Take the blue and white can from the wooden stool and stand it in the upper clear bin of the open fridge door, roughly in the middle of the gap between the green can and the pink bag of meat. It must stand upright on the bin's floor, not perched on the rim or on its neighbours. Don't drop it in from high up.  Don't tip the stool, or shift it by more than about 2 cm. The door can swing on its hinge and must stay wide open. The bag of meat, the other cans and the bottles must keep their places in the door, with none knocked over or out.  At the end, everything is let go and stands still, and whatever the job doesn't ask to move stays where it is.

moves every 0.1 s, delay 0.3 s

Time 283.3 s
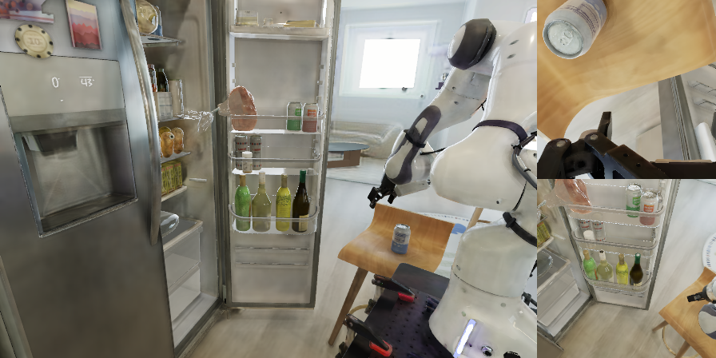C518 R624621521492592539407508463088e636483420

R544515492514504510500e556537483
R535509493513504509500e548532481
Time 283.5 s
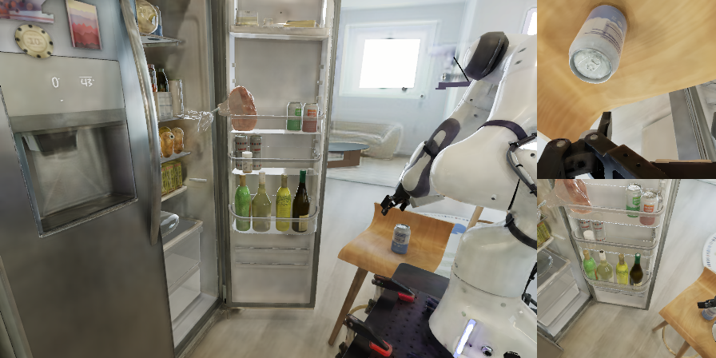C518 R635626519489588546407506465088e646489419

R527504495512503507500e538527482
R519501497510502505500e529521484
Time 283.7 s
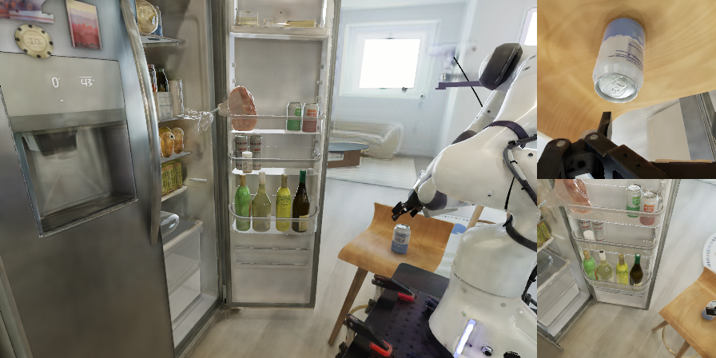C518 R643630516486585551405503468088e655495417

R512499499507500503500e520515489
R506497502505499502500e512509493
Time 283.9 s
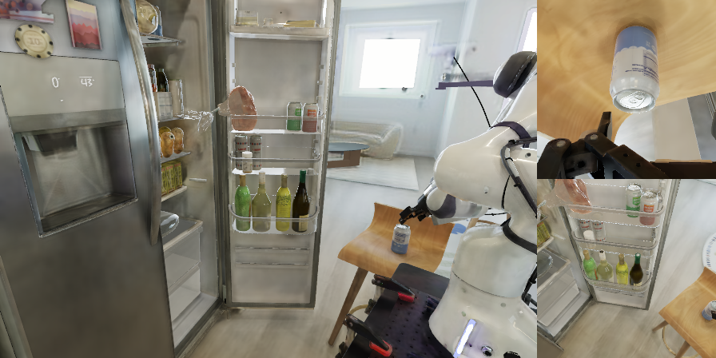C518 R648631515484581556404501471088e661499415

R502496504504498501500
R501495505
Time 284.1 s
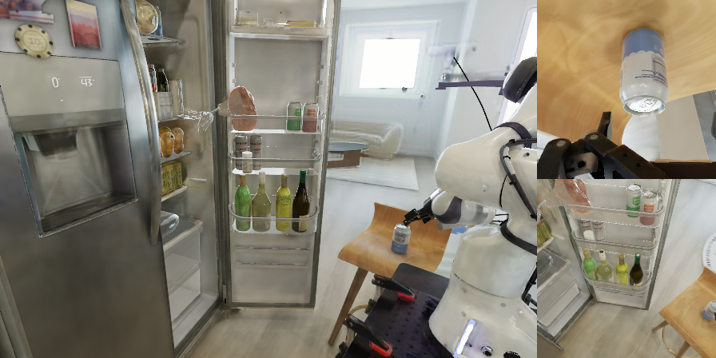C518 R651632513483579559404500473088e665501413

R500495504
R500496503
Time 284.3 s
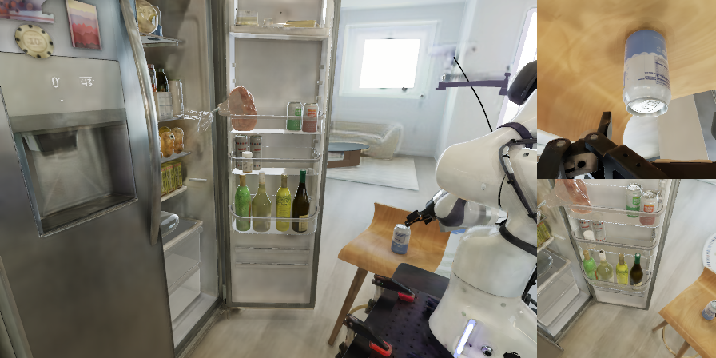C518 R651632513482578560404500471088e666502412

R500496502
R501497501
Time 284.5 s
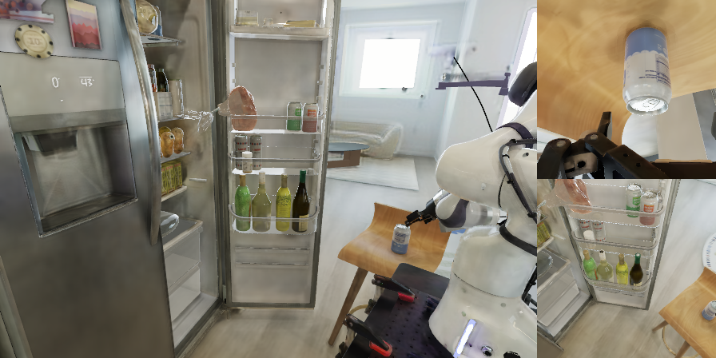C518 R651632514482578561404501471088e666503412

R501498501
hold
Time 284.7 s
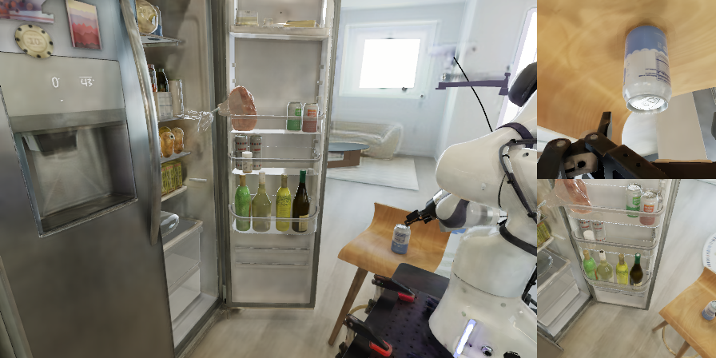C518 R651631514482577561404500471088e666503412

hold
hold
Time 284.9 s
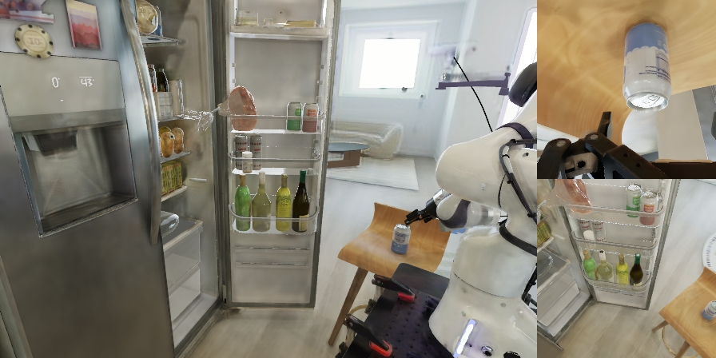C518 R651631514481577561404500471088e667503412

hold
hold
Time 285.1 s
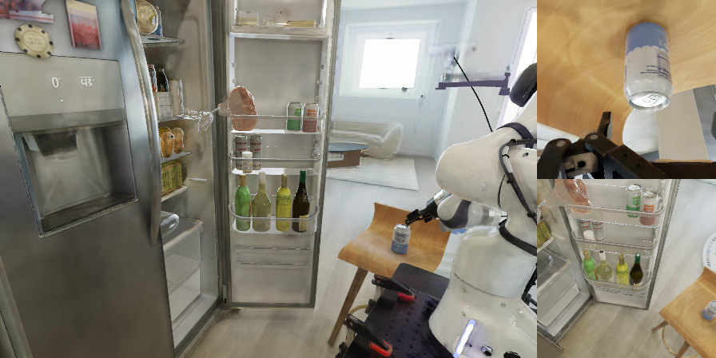C518 R652631514481576562404500471088e667503412

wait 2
R500511504
R500522509
R498534517
R496542523
R496535520
